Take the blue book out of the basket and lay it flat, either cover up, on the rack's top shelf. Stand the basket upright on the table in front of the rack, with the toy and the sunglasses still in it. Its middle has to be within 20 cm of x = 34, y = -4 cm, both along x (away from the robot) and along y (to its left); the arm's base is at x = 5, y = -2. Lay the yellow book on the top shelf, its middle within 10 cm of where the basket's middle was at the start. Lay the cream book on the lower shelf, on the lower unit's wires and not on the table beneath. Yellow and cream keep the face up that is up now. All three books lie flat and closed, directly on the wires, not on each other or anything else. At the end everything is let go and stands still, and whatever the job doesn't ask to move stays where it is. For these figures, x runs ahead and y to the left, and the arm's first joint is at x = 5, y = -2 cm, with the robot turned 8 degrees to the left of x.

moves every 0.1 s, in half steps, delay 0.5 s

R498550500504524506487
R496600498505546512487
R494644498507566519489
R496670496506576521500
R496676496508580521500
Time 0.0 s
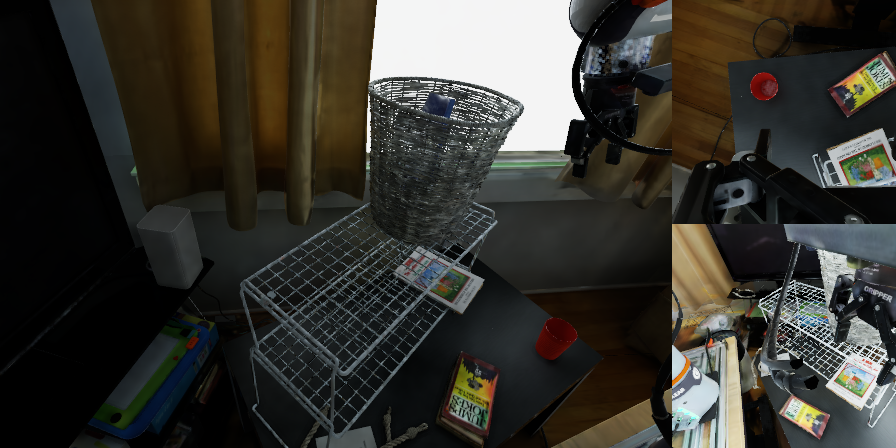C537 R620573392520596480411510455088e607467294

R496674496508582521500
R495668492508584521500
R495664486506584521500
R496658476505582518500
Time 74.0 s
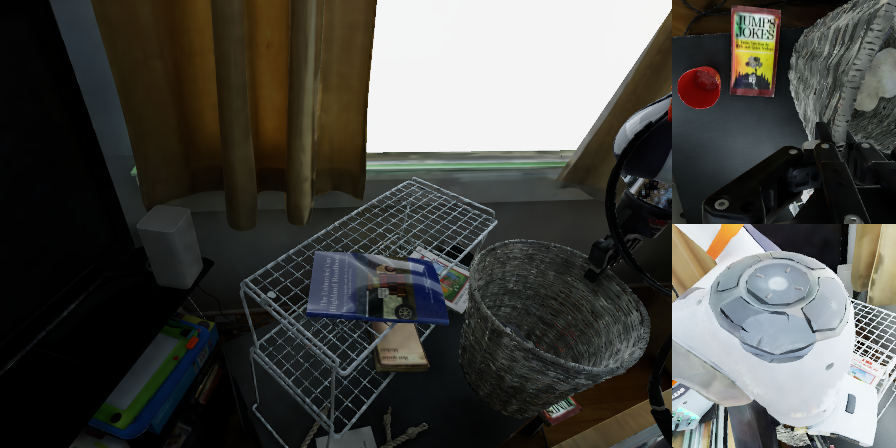C537 R625619370483598494412482456010e612469298

R518594501492496505490
R514586499494498506490
R512572499
R510560497
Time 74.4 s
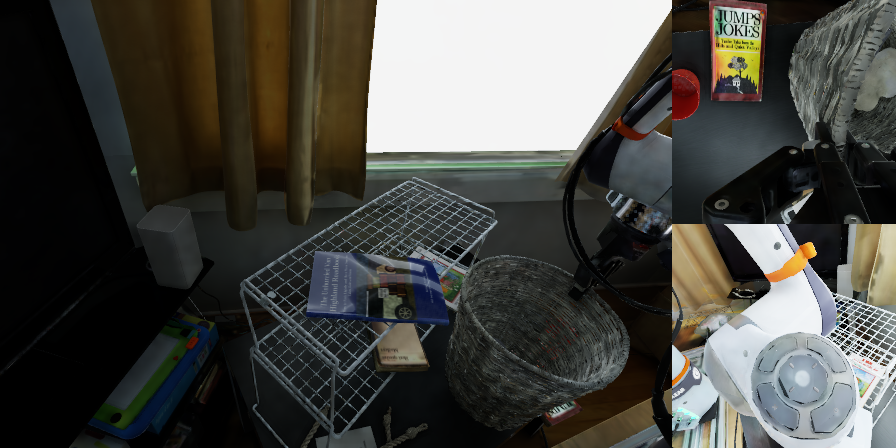C537 R624632370478597491413477456010e605474315

R508548495
R508542495
R509530493
R511522493
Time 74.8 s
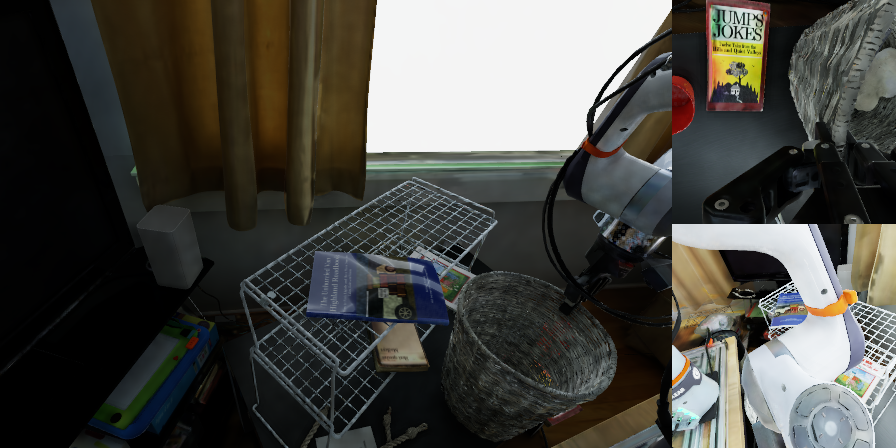C537 R625644370476596488414473456010e601482329

R511514491
R511510491
R509508489
R509508487
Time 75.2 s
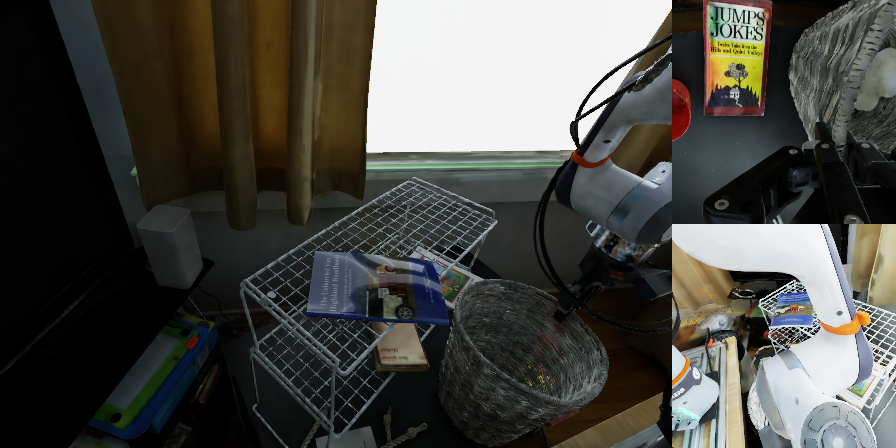C537 R625649371475596487415472456010e601486335

R509508489
R507506491
R503504492
R498500494
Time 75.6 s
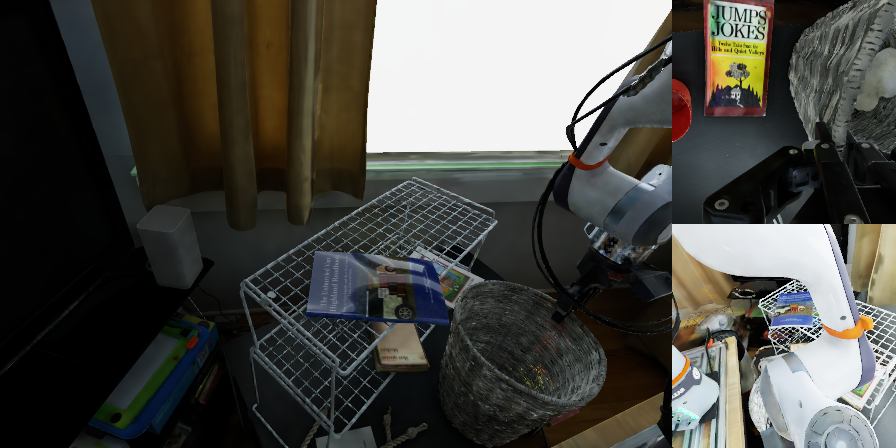C537 R625650371475596487415472456010e601488336

R496498496
R498498496
R498498496
R498498496
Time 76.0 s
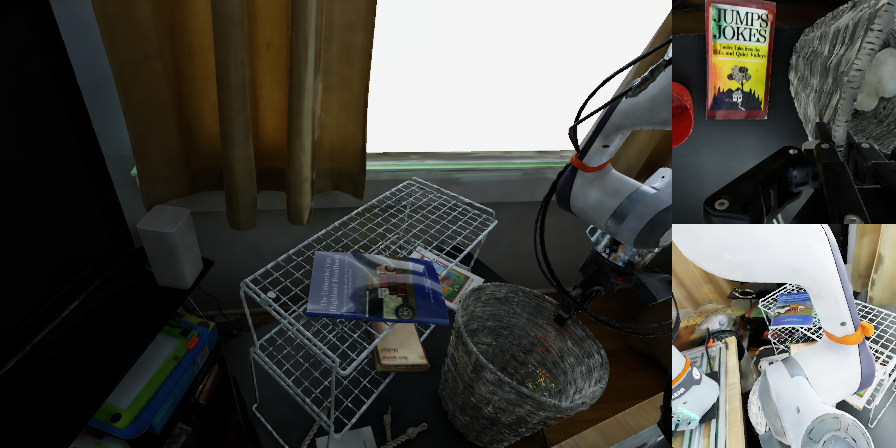C537 R627651370475596487415472456010e602488337

R498498496
R498498496
R498498496
R498498496
R498498496
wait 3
R498498504
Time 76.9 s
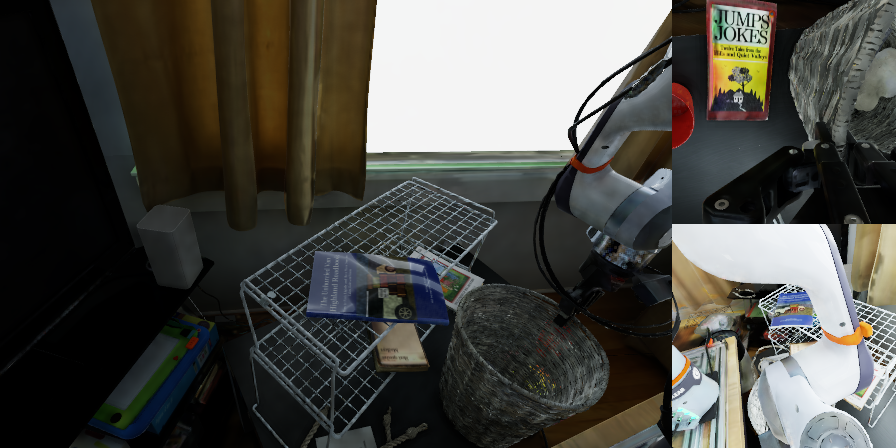C537 R627651370475596487415472456010e602488337

R500498504
R500498504
R500502504
R500508506
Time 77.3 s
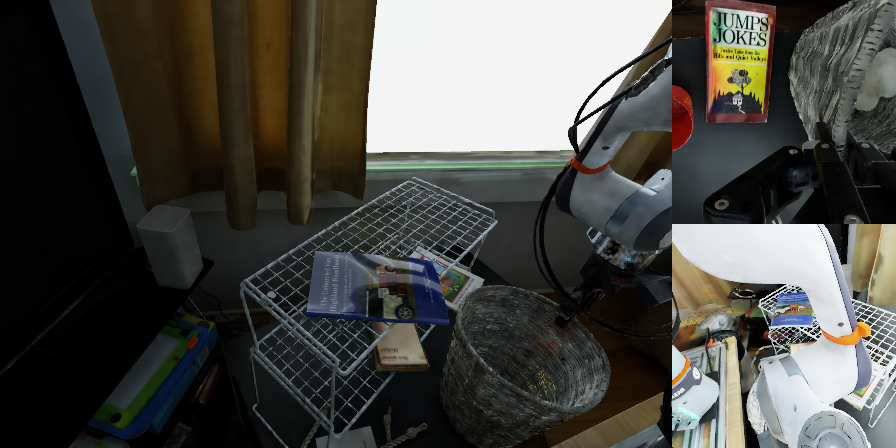C537 R627651369476596487415472456010e602488336

R500508506
R500508506
R500506506500500500540
R500506506500500500540
R500506506500500500539
R504504504500498500531
R515472509500498500522
R523438512500500498514
R533408515498500500505
R533386517
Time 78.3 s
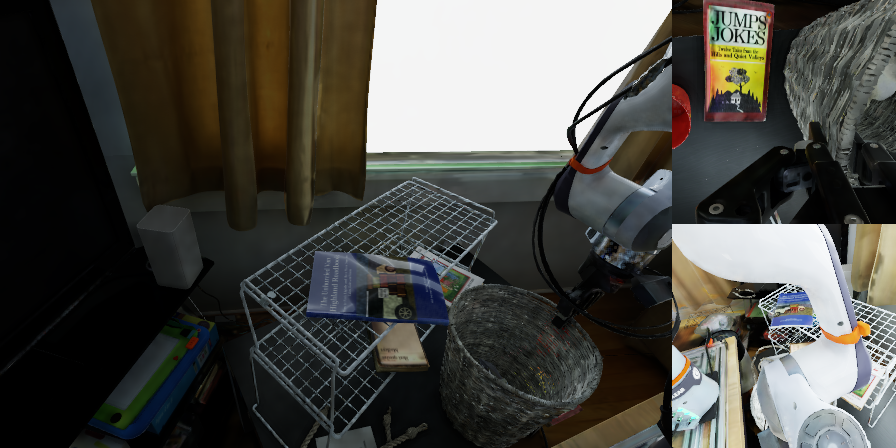C537 R626652370475596487415472456028e602488336

R556400527498502502510
R579424536498502502510
R586492529488502505507
R587556519475500508500
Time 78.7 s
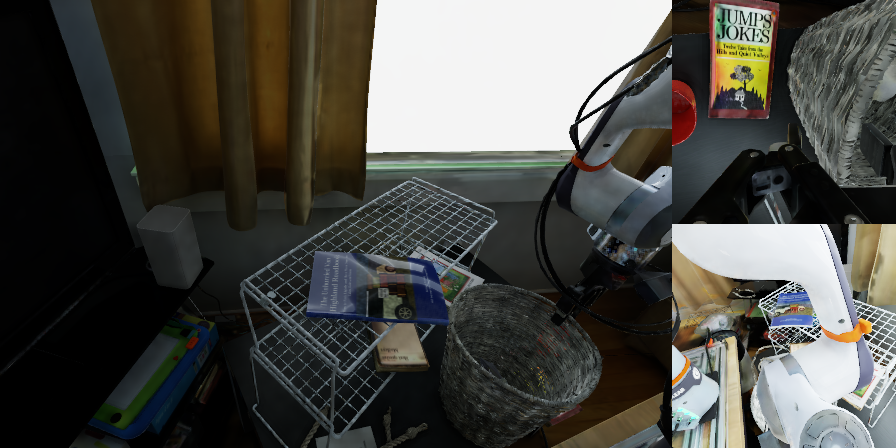C537 R629648372476596487415473455050e602486334

R574608502467494509500
R565646491461490509500
R553668486459488511500
R545674486459490513500
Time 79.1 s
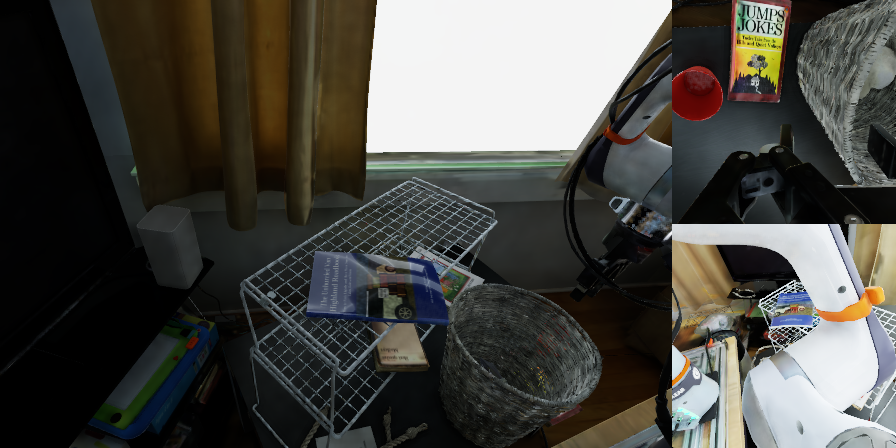C537 R637635378474596490415472455060e605483330

R545672486461492517500
R547668484464496519500
R552662478468502524500
R555656470470506528500
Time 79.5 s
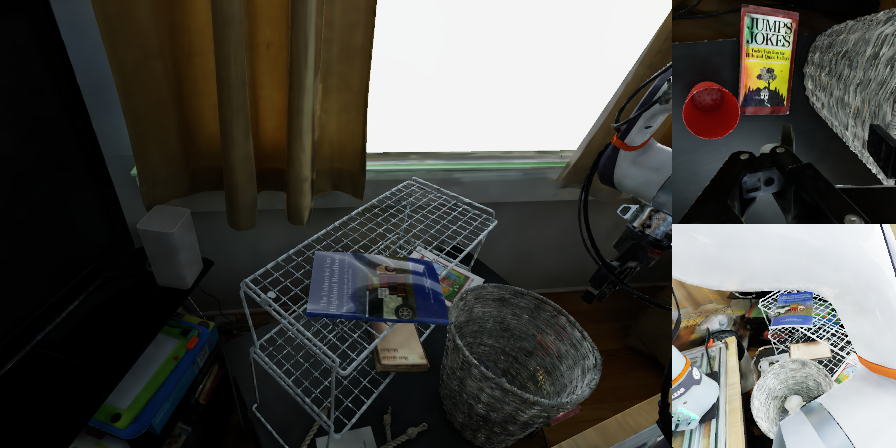C537 R645648378468592477418461458059e610495342

R553642462475514532500
R551632458481520535500
R548612452489530535500
R542594451495536536500
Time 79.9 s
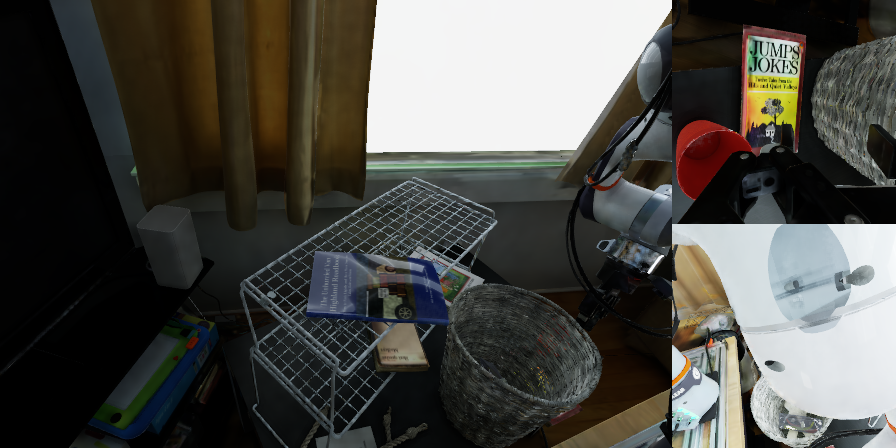C537 R648670375460584463423447464059e618518355

R534578451499544536500
R528564450503546536500e624600424
R526558450505548537500e619596413
R522556448505550537500
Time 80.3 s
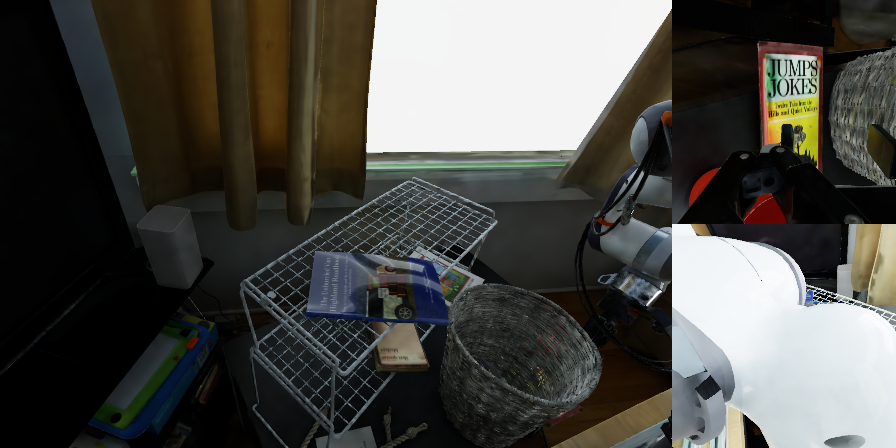C537 R655688370443573461430433476059e634540357

R514564451505548535500
R502574452503544532500
R481582466502528524500
R464584479499516518500
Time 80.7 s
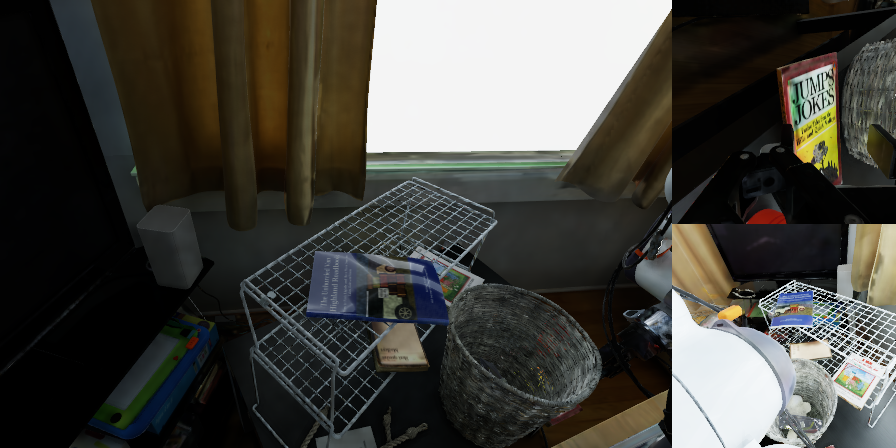C537 R659697362425562478438422490059e651554348

R465564489497504510500e503576464
R472542496496498506500e496550480
R486522495494496504500
R499514486492496501500
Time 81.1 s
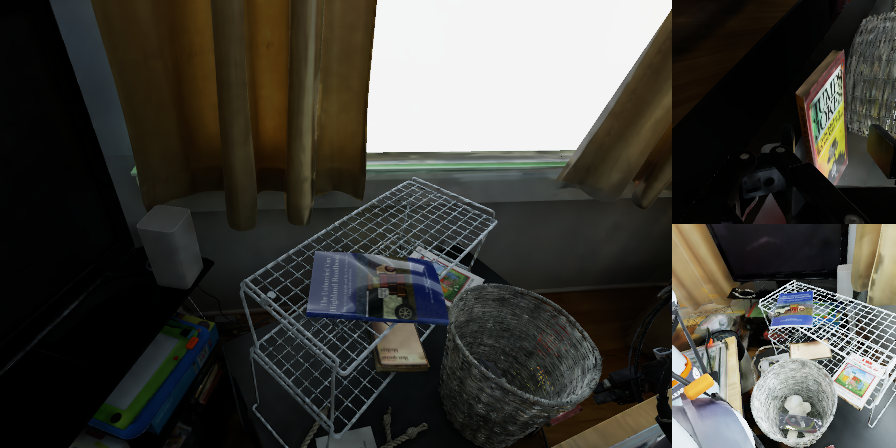C537 R662705356414551501449414500059e663565337

R502512480490496501500
R498512474488496501500
R494512475490498503500
R493508483492498503500
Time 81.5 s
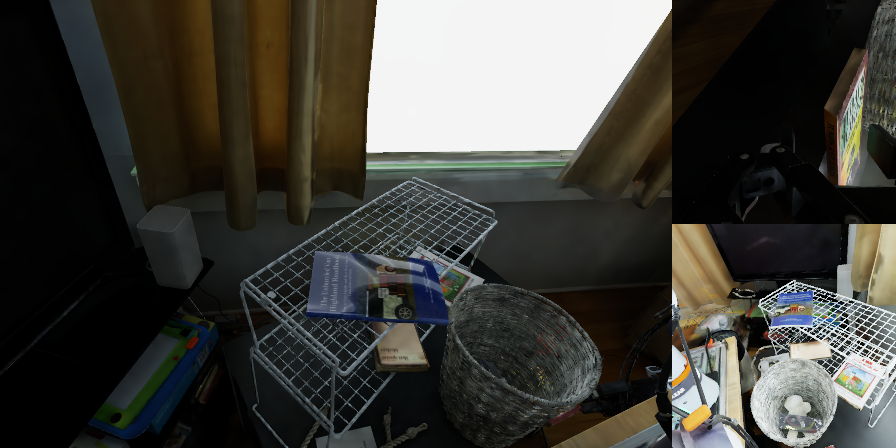C537 R658711357412547506453412498059e665573332

R495504492
hold
R500496502
R500494502
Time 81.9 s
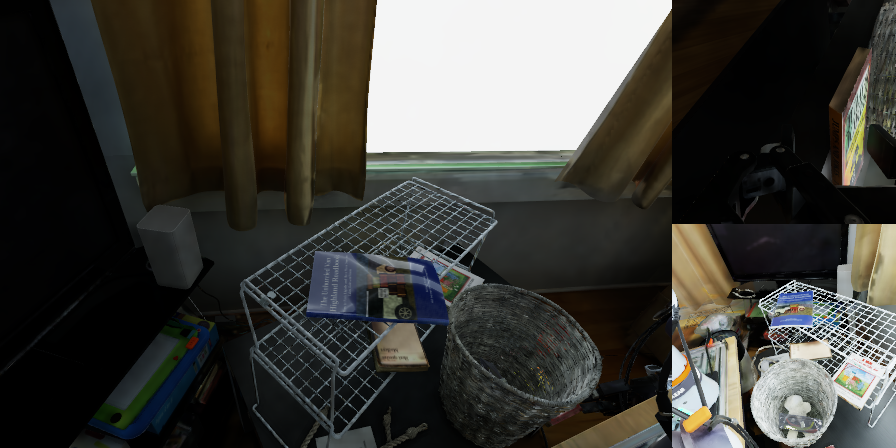C537 R658712356412547503453412500059e664575332

R500496502
hold
hold
hold
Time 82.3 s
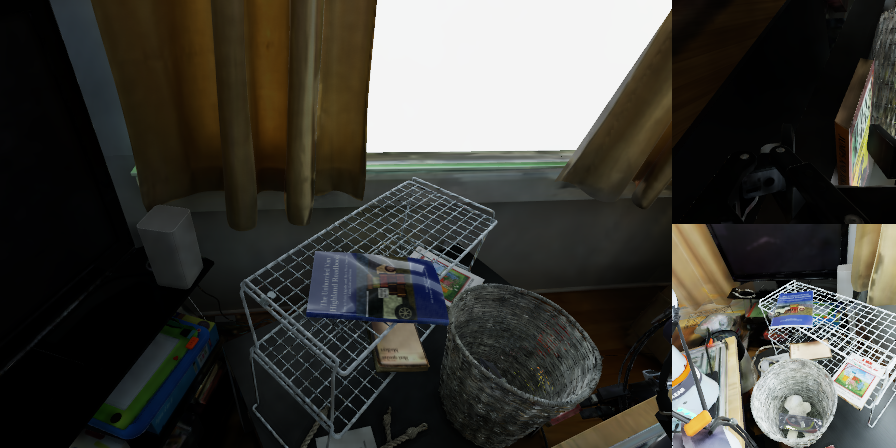C537 R658713354411546502454411502059e664576331

R484500503
R469500506
R457502507
R450502504
R450502502
R452500500e498460520
R456496503502502494500e502454520
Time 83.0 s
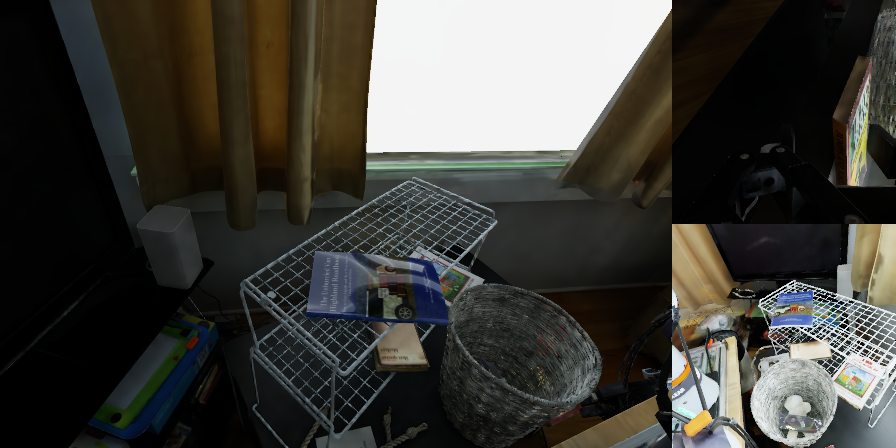C537 R657713355411546502454411502059e664576331

R458490501502504494500
R470486496502502496460
R483482493502500496460
R492478493502500494460
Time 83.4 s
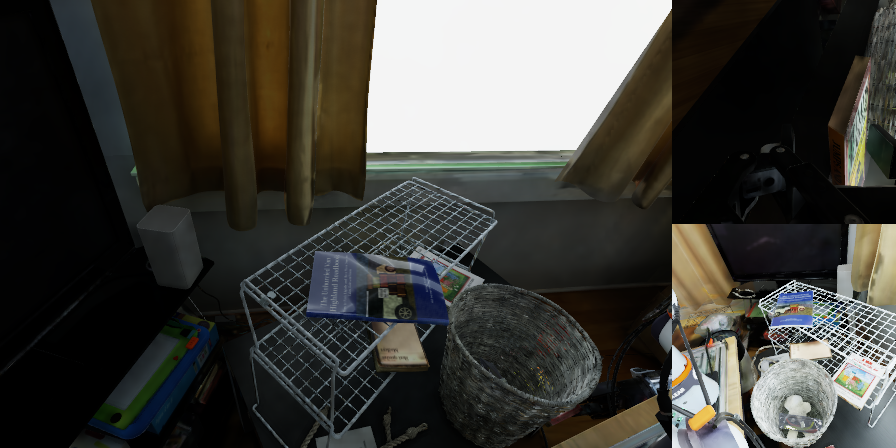C537 R650714356410544501456410502059e663576333

R496474494502500494460
R498466494502500494461
R502468494503500490466
R509452493501496488471
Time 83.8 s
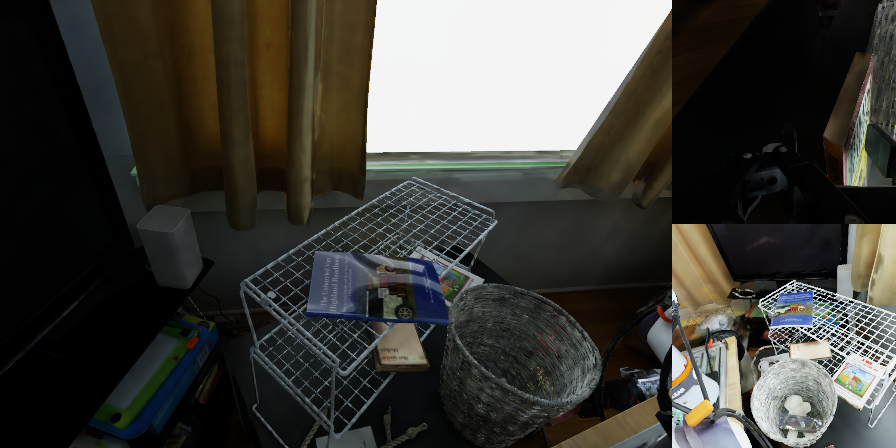C537 R645714357410544502456410503047e663574334

R517434491501494486476
R523416488499494486481e507384517
R524398482499492488484e505370514
R518378477501496492484
